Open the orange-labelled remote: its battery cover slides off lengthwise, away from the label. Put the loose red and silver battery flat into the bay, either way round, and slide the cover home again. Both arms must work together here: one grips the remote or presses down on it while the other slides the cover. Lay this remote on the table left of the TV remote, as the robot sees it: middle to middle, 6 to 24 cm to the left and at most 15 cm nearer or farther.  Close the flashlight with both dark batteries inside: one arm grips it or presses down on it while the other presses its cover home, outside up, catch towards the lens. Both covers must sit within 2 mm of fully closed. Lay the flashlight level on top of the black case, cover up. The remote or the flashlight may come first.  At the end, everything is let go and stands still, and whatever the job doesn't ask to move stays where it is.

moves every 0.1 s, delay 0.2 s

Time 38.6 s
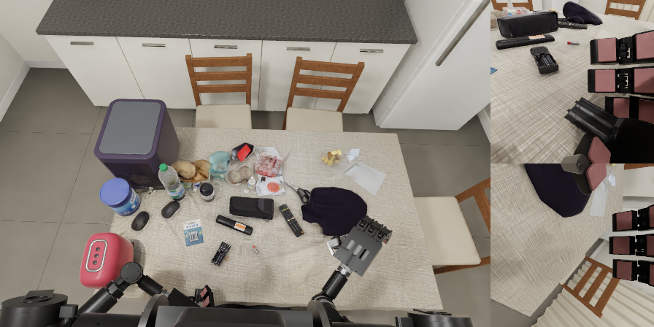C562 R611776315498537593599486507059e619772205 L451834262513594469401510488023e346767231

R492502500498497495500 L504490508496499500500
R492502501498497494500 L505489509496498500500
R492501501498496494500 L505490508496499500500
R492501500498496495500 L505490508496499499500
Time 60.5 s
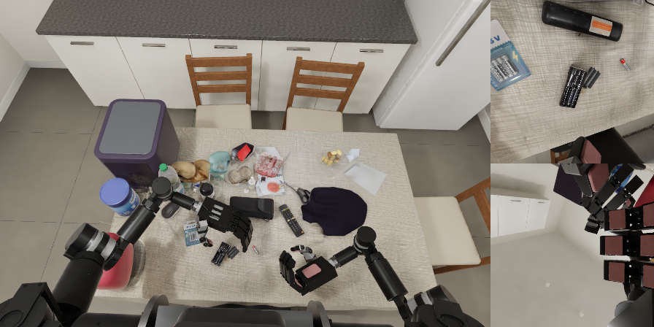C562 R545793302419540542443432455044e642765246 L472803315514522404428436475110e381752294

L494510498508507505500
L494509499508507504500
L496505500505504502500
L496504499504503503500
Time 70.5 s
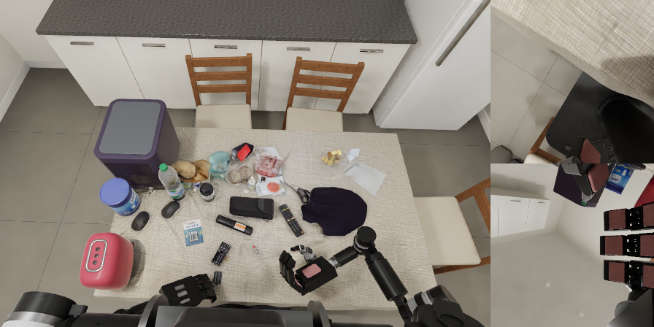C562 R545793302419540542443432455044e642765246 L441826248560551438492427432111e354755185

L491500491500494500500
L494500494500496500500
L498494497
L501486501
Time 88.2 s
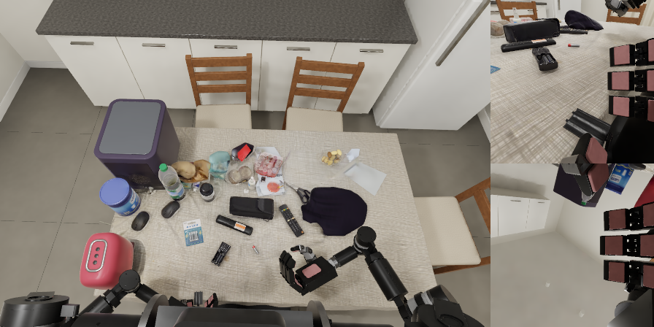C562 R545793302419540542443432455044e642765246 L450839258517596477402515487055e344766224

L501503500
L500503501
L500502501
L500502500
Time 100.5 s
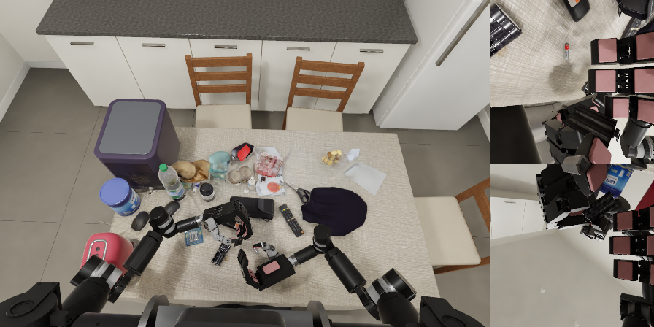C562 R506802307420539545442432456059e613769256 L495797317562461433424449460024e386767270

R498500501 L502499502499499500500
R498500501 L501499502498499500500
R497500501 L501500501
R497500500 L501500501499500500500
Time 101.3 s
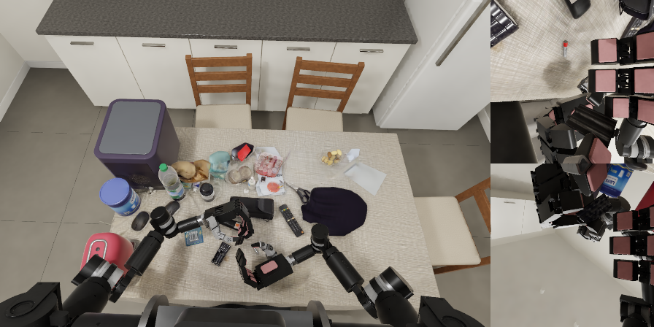C562 R504803308420539545442432456059e611769257 L497796318563457436424447461024e388767270

R497500500
R497500501 L501500501499499500500
hold
hold
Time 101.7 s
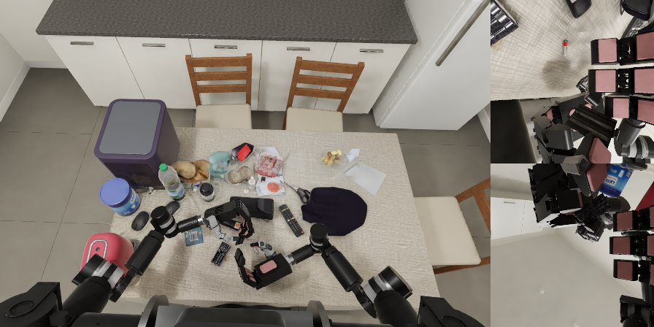C562 R503803308420539545442432456059e610769258 L497796319563456437425447462024e388767270

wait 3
R497499501
R494498502
R493497502
R496498501
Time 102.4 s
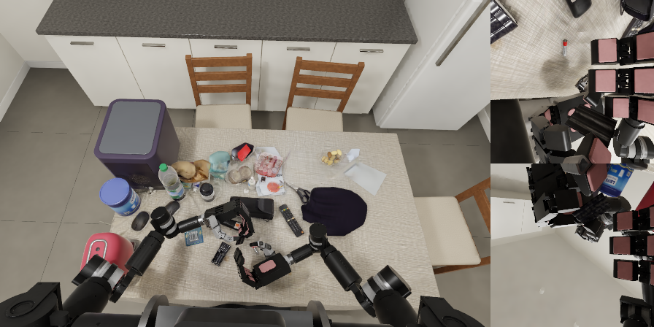C562 R502802309420539545442432456059e609769258 L497796319564455437425446462024e388767270

R497498501499500500500
R496498502
R495498502
R496498501
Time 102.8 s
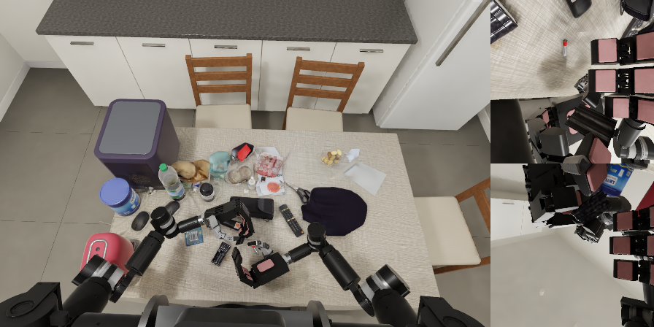C562 R500801309420540544442431456059e608768259 L497796319564455437425446462024e388767270

R496498501
R496499501
R497499501
R498499502
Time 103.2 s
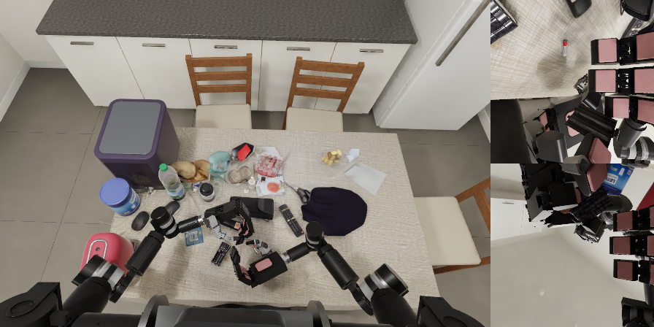C562 R499801310420540544442431456059e606768259 L497796319564455437425446462024e388767270

R498500502
R498500501
R498500501
R498500502499500500500
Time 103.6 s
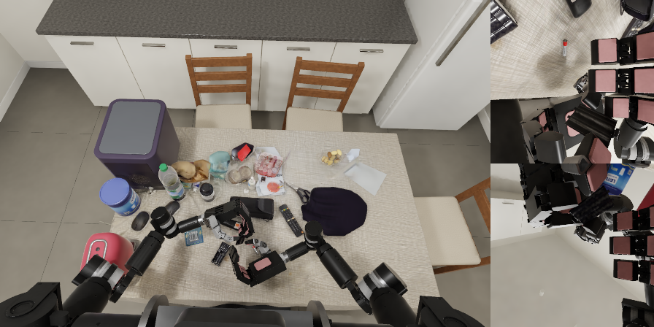C562 R497800311420540544442431456059e605768260 L497796319564455437425446462024e388767270

R498500502
R498500501
R499499501
R499500502
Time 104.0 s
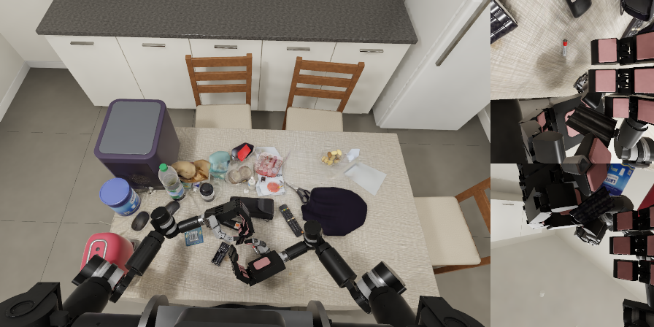C562 R497800311420540544442431457059e604767261 L497796319564455437425446462024e388767270

R499501502
R498501502
R498500502
R499500502
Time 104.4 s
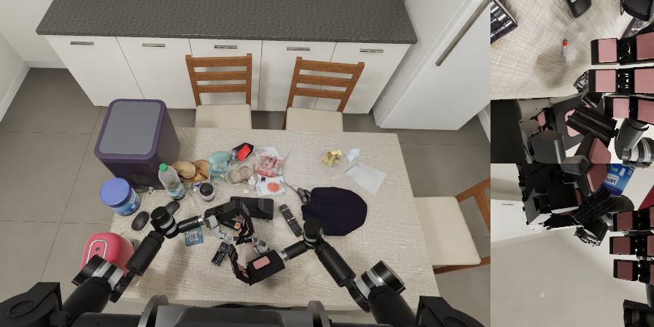C562 R496801312420540544442431457059e604767262 L497796319564455437425446462024e388767270

hold
hold
hold
hold
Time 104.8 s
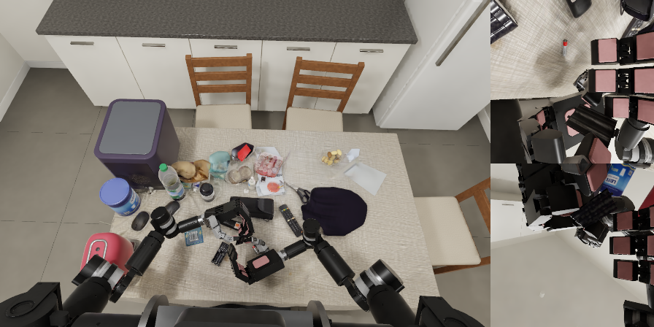C562 R496801313420540544442431457059e603767263 L497796319564455437425446462024e388767270

R499500499500500500494
R498499499500500500494
hold
R498499500
R498499500
R498500499
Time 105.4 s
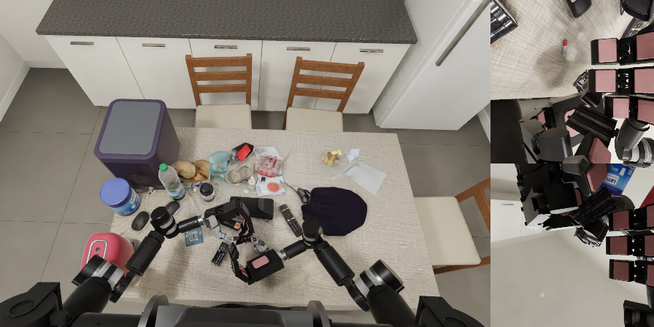C562 R495800312420540544442431457053e603767262 L497796319564455437425446462024e388767270

R498500499
R498499500
hold
hold
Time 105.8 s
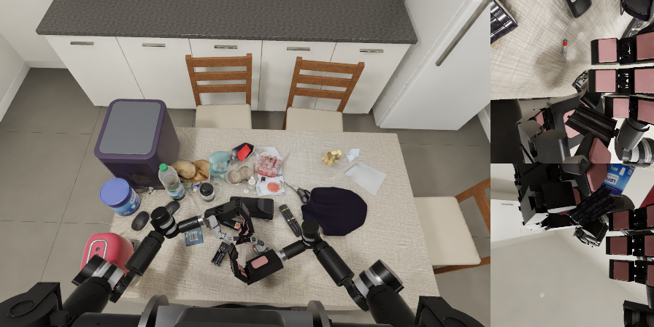C562 R494800312420540544442431457053e602767262 L497796319564455437425446462024e388767270

hold
hold
hold
R499499499
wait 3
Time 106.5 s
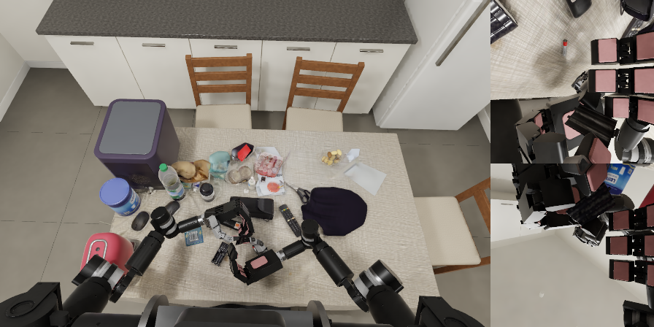C562 R494800312420540544442431457053e602767262 L497796319564455437425446462024e388767270

hold
hold
R499500500
R498499500
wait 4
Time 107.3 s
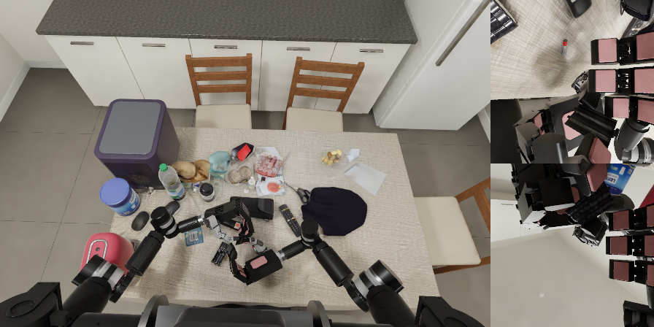C562 R494800312420540544442431457053e602767262 L497796319564455437425446462024e388767270

R500500500500500500473
R501500500500500500473
hold
hold
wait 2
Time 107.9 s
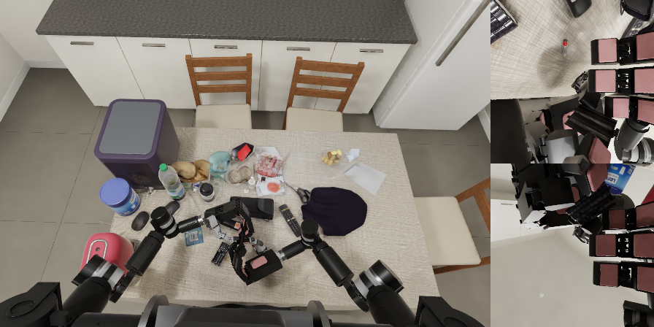C562 R494800312420540544442431457027e602767262 L497796319564455437425446462024e388767270

hold
L500500500500500500532
L500500500500500500532
L500500500500500500508
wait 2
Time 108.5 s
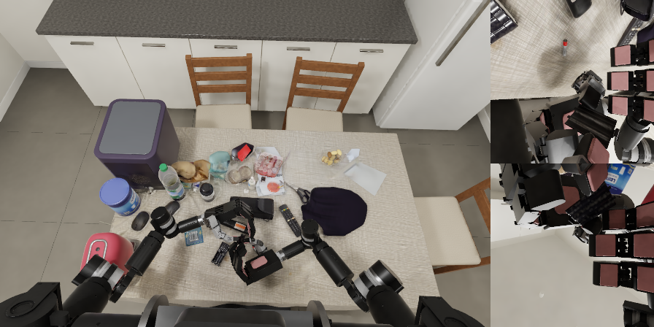C562 R494800312420540544442431457026e602767262 L497796319564455437425446462055e388767270

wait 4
L499501502
L497501504
L495502507
R500501499 L493504510
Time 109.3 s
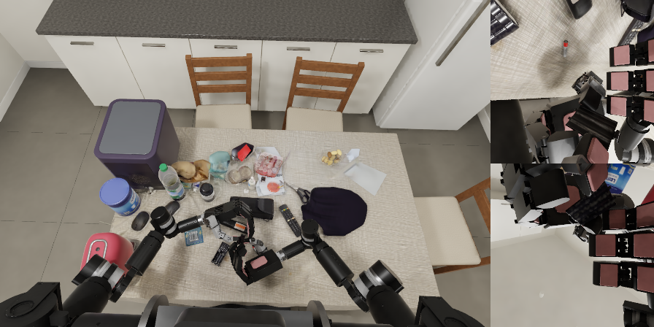C562 R494800312420540544442431457026e602767262 L497797319564455437425446462054e388766271

L494502508
R501501499 L493501506502501501500
R503501498 L490502507503502502500
R503501497 L488503508503502502500
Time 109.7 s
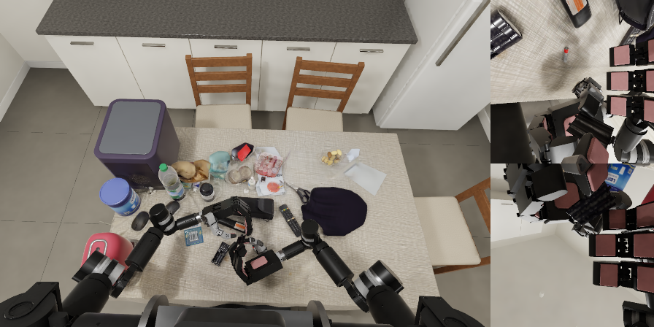C562 R494800312420540544442431457026e602767262 L494798323564456437425446462054e389765274

R503501497 L489503507503502501500
R503502497498501500500 L488501505503502502500
R502503497497501499500 L487500504504502503500
R502503496 L487501503505502503500
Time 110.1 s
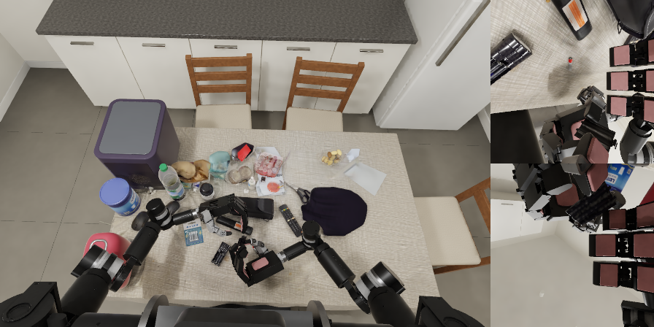C562 R495800311420541544442431458026e604767260 L489799326563460433425446462054e387763279

R502503496498501500500 L487500503505502503500
R502504496497502499500 L487501504505503502500
R501504496497502499500 L487501503505503503500
R500504496496502499500 L487500503505503503500
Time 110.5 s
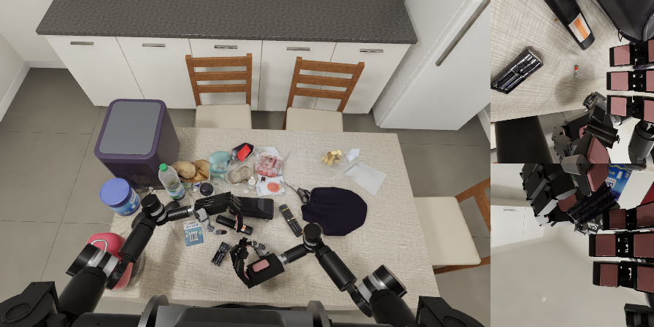C562 R496801309421543544440430461026e605769258 L483799327562468428426446460054e383762280

R499504496495502498500 L486501502505503503500
R499505495496502498500 L487501503505502503500
R499505495496502499500 L486502503506503503500
R500503497497501499500 L491500502503502502500
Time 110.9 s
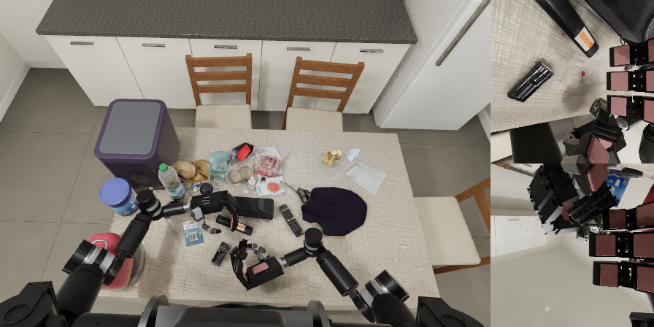C562 R495803308423548543438429468026e607770254 L478800328559477423426447459054e380760283

R499503497496501498500 L492501503503502502500
R498505496494503498500 L488503503506503503500
R497505496494503498500 L487503504506503504500
R497505495494502498500 L487504504506503504500
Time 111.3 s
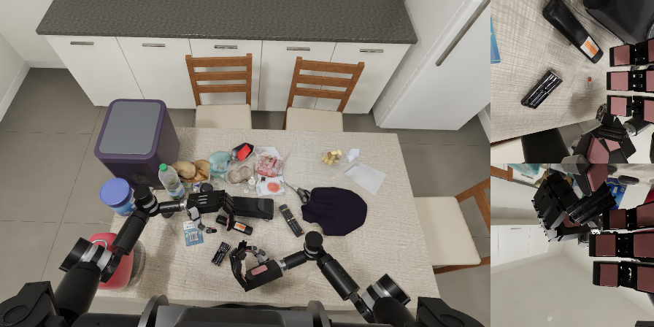C562 R495805306426553542435428475026e608771251 L473800330557484419426447458054e377759285

R498504496495502498500 L489503504505503503500
R498505496494503498500 L490503503505503503500
R497506496494503498500 L489504504506503503500
R497506495494503498500 L488505505506503503500
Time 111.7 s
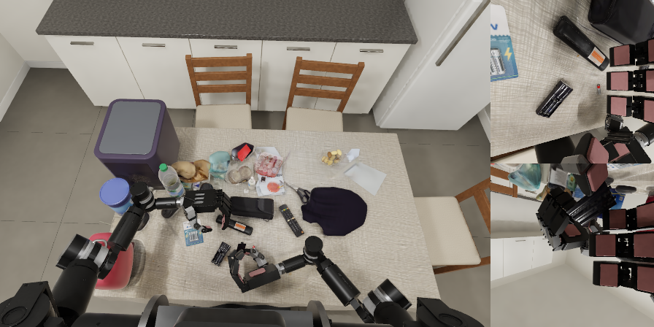C562 R494807305429559539432428485026e608772246 L468802331553495416427447457054e375756288

R497505495493503498500 L488505505506503504500
R498504496495502498500 L491504504504503503500
R497504496495502498500 L491504504505503503500
R497506496494503498500 L490505504506503503500
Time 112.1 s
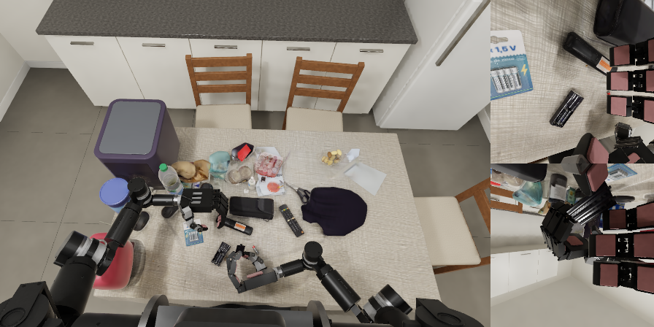C562 R492810303433565536430429495026e608773242 L463804333549505413427447456054e373754290

R497506495494503498500 L489505504506503503500
R497505495493503498500 L489505505506504504500
R497503496495502498500 L491504504505503503500
R497504496495502498500 L491504504504502503500
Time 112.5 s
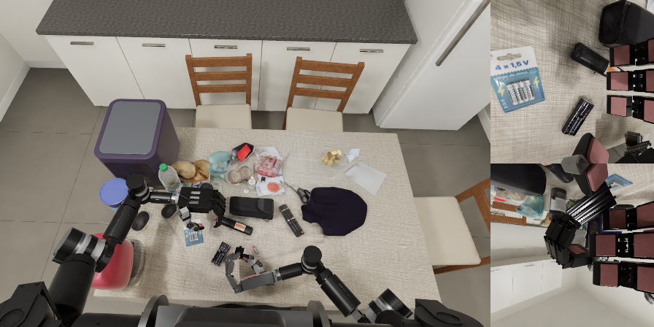C562 R491812301436570532427431505026e608774238 L459807335544515412427448455054e372752293

R497506496494503498500 L489505504505503504500
R497506495494503498500 L489505504506504503500
R497505495493503498500 L488505504507504503500
R497503496495502498500 L491504504505502503500
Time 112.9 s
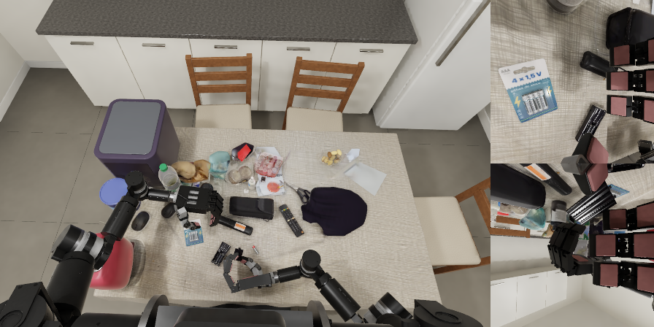C562 R490815300440575528426435515026e608774235 L454809337539524411428449454054e371751295

R497504496496502498500 L491504504504502503500
R497505496494503498500 L489505504506503504500
R496505495493503498500 L489505504506504504500
R496505495493503498500 L489505504506504503500
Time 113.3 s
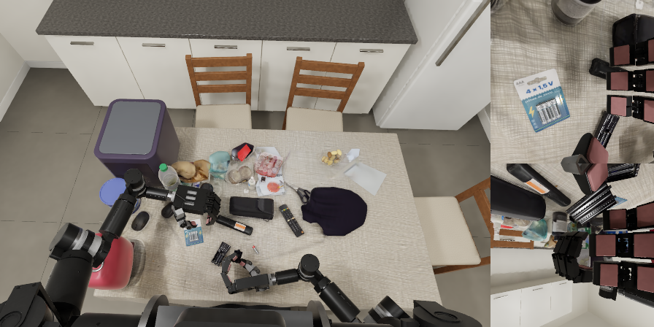C562 R489817299443579523425439524026e607774233 L450811339534534412428450453054e370749296

R497504496495502498500 L492504504505502502500
R497504496496502498500 L491504504504502503500
R497505496494503498500 L489505504506503504500
R497505495493503498500 L488505504506504504500
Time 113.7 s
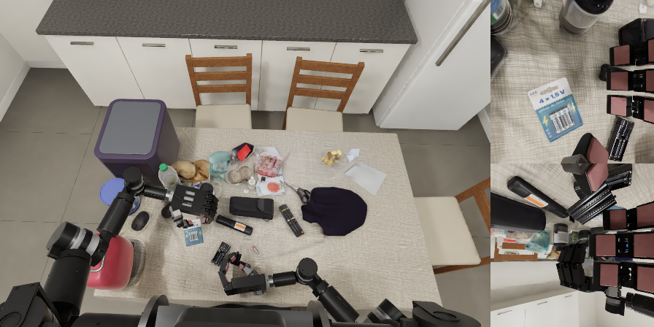C562 R487819297446583517424444533026e606775230 L445813341528543414428451452054e368748297

R496505495494503498500 L488506504506504503500
R497504496495502498500 L492504504505502502500
R497504496495502498500e500500501 L492503503504502503500
R497504497495502498500 L491504503504503503500
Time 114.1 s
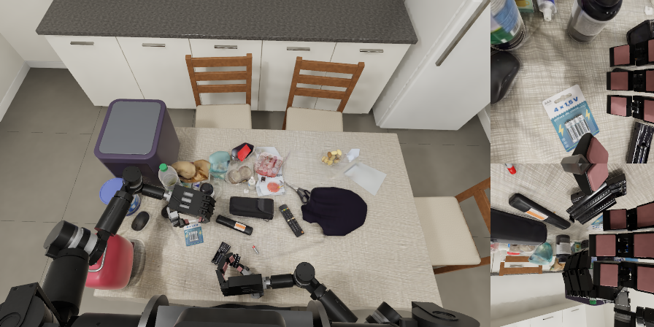C562 R486821295450586511424450542026e605775228 L441815343521552417427452451054e366747297

R497504497496501498500 L492504503504502502500
R497504497496502499500 L493503503504502502500
R498503497496502499500 L493503502503502502500
R498503497496502498500 L494503502503502502500
